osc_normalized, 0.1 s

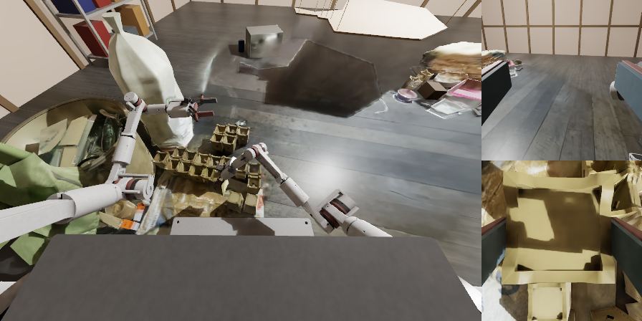R 510 133 294, 12 51 -85, 96 -27 -2, 70. L 661 112 636, -4 -100 9, -100 4 1, 78. Base. Camera 117 0 1046, 56 1 -83, 1 -100 0

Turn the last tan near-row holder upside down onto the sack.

[-0.012, 0.063, -0.112, -0.016, -0.001, 0.011, 0.27, 0.000, 0.000, 0.000, 0.000, 0.000, 0.000, -1.00, 0.000, 0.000, 0.000]
